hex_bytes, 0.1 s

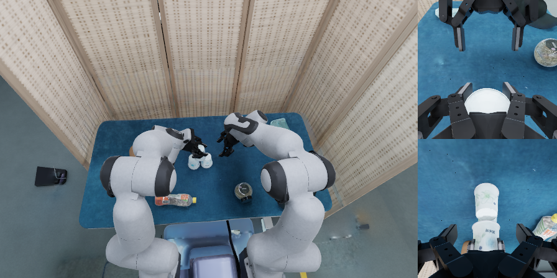R 70 1092 657, -57 82 -6, 10 0 -100, 85. L -11 1101 651, 77 64 8, 10 1 -99, 46. Camera 1256, 1 84 55, 100 -1 0

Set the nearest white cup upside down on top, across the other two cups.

80080080080080080000F7FC8047FF800800800757
